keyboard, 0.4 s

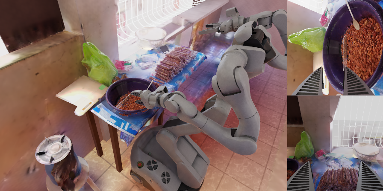R 390 487 1205, -78 36 52, 55 -1 84, 119. L -51 747 834, -59 50 64, 47 85 -24, 52. Camera 916, 0 66 75, 100 0 0

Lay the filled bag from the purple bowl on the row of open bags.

L> a26 f12 w35 k1 e4 l7
